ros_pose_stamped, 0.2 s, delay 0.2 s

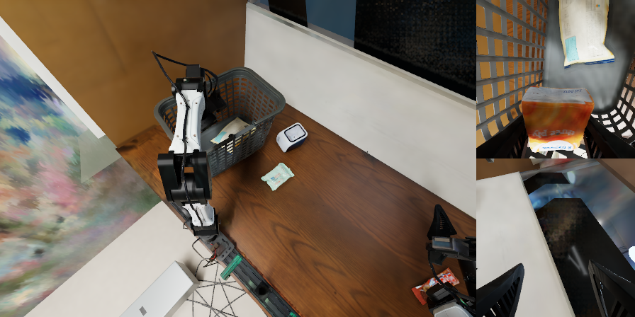R 406 -195 365, 63 72 29, -3 -35 94, 72. L 238 515 237, 22 30 -93, -7 -95 -32, 53. Camera -44 64 819, 38 36 -85, 69 -72 0
right_pose: {position: {x: 0.4061, y: -0.1951, z: 0.3646}, orientation: {x: 0.263, y: 0.532, z: 0.779, w: 0.202}}
right_gripper: {position: 0.0724}
left_pose: {position: {x: 0.2378, y: 0.5152, z: 0.2368}, orientation: {x: -0.981, y: 0.053, z: -0.102, w: 0.157}}
left_gripper: {position: 0.0528}

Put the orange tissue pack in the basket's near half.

right_pose: {position: {x: 0.4062, y: -0.1952, z: 0.3645}, orientation: {x: 0.264, y: 0.533, z: 0.778, w: 0.202}}
right_gripper: {position: 0.0723}
left_pose: {position: {x: 0.2283, y: 0.5437, z: 0.1619}, orientation: {x: -0.987, y: 0.077, z: -0.038, w: 0.134}}
left_gripper: {position: 0.0479}
